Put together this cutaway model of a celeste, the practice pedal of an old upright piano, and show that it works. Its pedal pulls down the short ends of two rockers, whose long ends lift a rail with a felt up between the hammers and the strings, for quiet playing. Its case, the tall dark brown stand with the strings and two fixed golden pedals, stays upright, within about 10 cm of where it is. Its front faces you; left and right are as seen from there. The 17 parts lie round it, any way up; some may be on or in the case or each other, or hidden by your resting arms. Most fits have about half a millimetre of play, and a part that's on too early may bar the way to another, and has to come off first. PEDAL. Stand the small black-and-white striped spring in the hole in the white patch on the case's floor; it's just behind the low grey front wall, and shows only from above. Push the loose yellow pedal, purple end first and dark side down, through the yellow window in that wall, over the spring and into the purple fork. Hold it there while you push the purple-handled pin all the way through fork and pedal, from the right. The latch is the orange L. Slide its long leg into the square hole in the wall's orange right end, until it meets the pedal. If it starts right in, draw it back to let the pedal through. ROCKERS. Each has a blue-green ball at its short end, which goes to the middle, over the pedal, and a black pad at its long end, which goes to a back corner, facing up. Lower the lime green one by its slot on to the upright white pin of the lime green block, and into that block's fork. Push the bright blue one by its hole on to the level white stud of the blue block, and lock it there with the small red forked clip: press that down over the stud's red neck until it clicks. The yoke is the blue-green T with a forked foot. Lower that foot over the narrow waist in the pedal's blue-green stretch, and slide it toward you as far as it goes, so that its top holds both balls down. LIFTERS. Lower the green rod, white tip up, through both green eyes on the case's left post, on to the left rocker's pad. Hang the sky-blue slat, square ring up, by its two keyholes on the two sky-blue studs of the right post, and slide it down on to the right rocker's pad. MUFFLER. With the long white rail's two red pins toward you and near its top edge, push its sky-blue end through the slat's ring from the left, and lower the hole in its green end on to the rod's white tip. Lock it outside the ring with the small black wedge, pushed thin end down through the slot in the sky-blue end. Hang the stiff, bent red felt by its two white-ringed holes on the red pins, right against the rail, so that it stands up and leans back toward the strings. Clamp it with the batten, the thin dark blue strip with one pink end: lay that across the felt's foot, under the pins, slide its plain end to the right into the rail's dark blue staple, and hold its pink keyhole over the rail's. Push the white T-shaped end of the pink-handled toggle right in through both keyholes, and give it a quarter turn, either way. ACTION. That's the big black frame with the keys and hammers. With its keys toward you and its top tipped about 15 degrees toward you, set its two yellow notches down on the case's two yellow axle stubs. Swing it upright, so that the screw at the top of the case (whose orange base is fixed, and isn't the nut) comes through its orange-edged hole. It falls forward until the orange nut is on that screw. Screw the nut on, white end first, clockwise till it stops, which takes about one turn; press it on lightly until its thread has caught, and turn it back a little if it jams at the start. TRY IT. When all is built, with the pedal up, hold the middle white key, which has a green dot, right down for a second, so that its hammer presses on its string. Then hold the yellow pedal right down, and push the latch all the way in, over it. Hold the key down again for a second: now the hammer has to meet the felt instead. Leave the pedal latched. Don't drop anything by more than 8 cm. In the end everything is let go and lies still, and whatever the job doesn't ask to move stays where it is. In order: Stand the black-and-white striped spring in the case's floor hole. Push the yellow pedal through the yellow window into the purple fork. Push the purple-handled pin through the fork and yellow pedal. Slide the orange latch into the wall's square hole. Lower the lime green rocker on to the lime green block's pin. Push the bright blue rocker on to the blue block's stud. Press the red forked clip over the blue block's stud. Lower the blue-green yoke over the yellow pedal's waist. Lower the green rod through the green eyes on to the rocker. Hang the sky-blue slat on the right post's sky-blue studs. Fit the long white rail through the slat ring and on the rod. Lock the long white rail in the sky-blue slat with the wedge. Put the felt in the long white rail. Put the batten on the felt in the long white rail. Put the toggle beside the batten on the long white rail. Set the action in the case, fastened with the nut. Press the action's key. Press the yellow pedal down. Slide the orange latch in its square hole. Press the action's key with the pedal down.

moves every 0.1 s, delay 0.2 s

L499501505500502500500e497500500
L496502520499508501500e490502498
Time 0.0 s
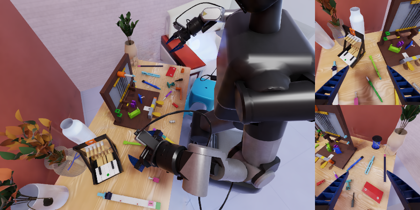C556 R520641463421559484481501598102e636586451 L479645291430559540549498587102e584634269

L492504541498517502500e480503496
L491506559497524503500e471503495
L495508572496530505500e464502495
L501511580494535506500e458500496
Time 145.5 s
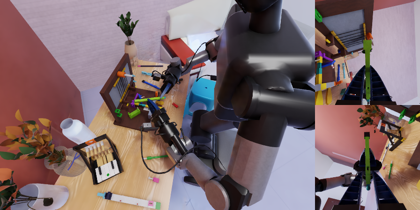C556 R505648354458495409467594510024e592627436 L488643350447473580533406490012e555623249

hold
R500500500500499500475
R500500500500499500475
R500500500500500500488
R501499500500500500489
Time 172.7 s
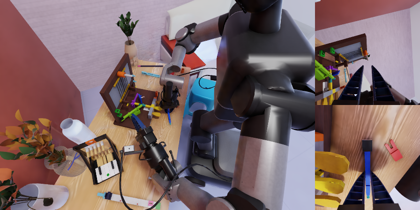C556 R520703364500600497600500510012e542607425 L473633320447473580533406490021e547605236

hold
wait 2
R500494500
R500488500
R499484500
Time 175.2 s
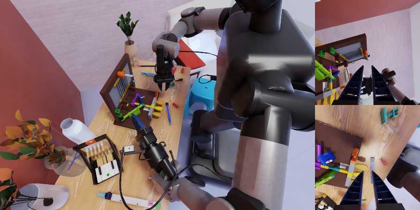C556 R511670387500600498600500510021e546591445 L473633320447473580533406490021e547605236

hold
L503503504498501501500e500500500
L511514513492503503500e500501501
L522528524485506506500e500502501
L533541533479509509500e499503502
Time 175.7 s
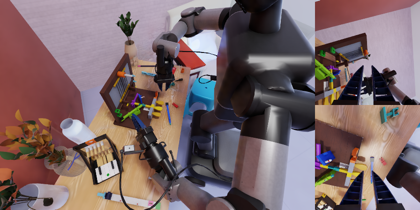C556 R511670387500600497599500510021e546591445 L473633320448473581534406491021e547605236

L543551536474512513500e499504503
L550557535471515518500e499504503
L553560530470517522500e498505504
L554561523470518525500e498505504
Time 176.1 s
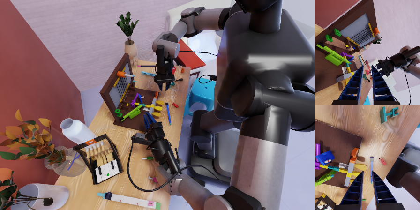C556 R511670387500600497600500510021e546591445 L489653334463498593551416518021e547606237

L551559515471519527500e498505504
L546553509474520528500e498505504
L537545505478520527500e498505504
L529538501481518525500e498505504
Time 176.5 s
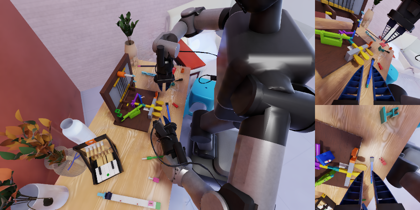C556 R511670387500600497600500510021e546591445 L509678341483530594584455530021e546608239

L521529500485516523500e498503503
L515519500490512517500e499503503
L508510501495507509500e499502502
L504503502498503503500e500501501
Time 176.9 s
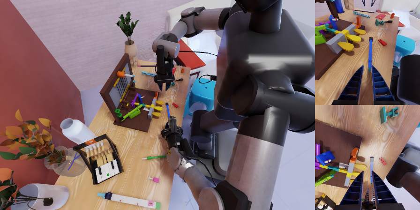C556 R511670387501600497600500510021e546591445 L520693340491550586599494513021e546609240

L501500502
L500499502
hold
hold
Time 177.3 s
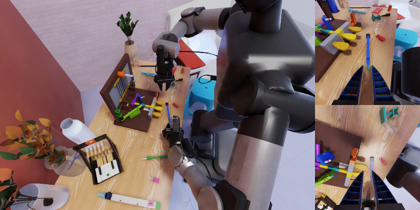C556 R511670387501600497600500510021e546591445 L521695340492553585600500509021e545609240

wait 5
L500504504501499500507
L500508509501499500506
L500510510
L499510509
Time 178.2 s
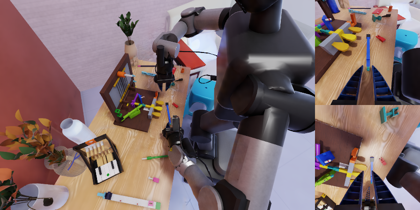C556 R511670387501600497600500510021e546591445 L521696342492552585600500510025e546611241

L499509509
L499506506
L499505506
L499505507
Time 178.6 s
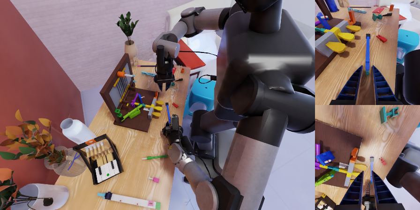C556 R511670387501600497600500510021e546591445 L521699345491551585599499510026e546615244

L500505508
L499505506
L500503504
L500501502500500500473
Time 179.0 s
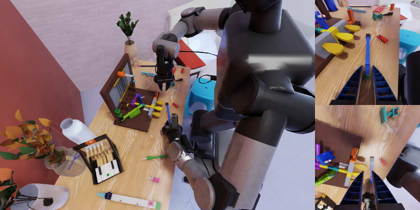C556 R511670387501600497600500510021e546591445 L521701348491551585599500510026e545617246

L500501500500500500473
L500500500499500500486
L500500500499500500489
L500500499500501501488
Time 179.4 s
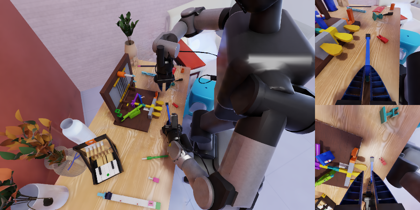C556 R511670387501600497600500510021e546591445 L521702349491551585599500510012e545618247

L500501499500500500488
L499495499
L499488500
L500484500
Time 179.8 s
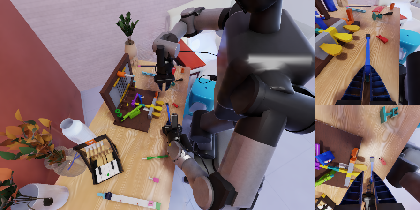C556 R511670387501600497600500510021e546591445 L521702349491552585599500510012e545617247

L501484501
L501490501
L500496501
hold
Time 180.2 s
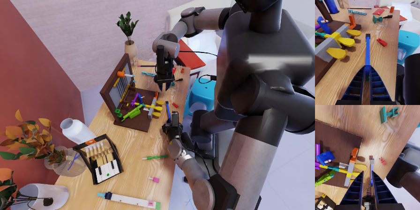C556 R511670387501600497600500510021e546591445 L521696349491552585599500511012e543614245

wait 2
R497495509e501494504
R490481528502500499500e503478513
R480463548e506461521
R474449555e511452524
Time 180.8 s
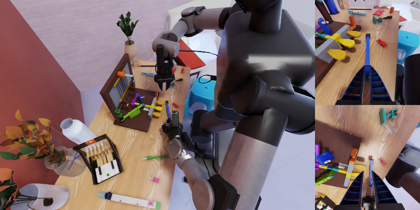C556 R511669390502600497599498511021e547589447 L521696349491552585599500510012e543614244

R476448548499502503500e514455521
R483460531499501503500e512469513
R491481513e505486505
R497494502
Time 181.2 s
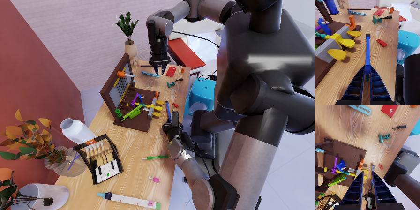C556 R504651408502600497599499511021e551574454 L521696349491552585599500510012e543614244

hold
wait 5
L500495503500499501490e501500499
L500484511501497503490e504499497
L501472518501494504490e508499495
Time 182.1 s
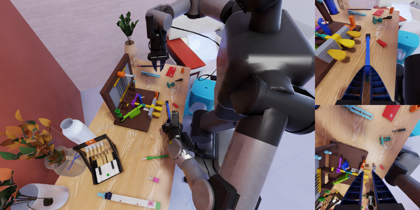C556 R502648410501600497599500510021e552571455 L521696349491552585599500510012e543614244

L502463521501492503490e510498494
L505459518501493503490e510498494
L507464512500495502490e509498494
L505477506499497501490e507499496
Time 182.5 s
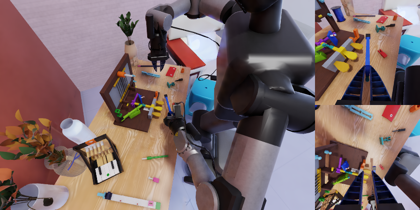C556 R503648410501600497599500510021e552571455 L521686355483551584598504518012e545613243

L502491502e503500498
hold
hold
hold
